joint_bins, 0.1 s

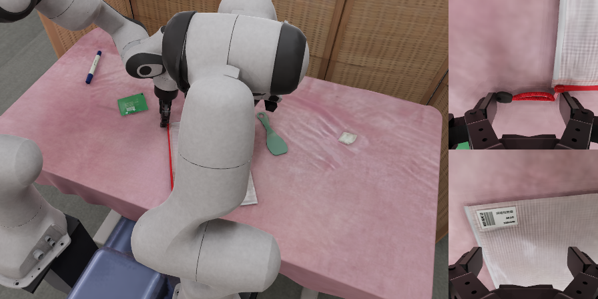R joints 8 25 1 -122 33 135 3, 516 -101 51, -17 37 -91, -91 -42 1, 85. L joints 19 30 -34 -126 38 136 -29, 485 126 19, -11 18 -98, -87 -49 0, 63. Camera -217 -372 943, 56 22 -80, 37 -93 0

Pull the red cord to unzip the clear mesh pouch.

128 130 128 129 128 129 128 255 126 128 131 129 127 129 132 152
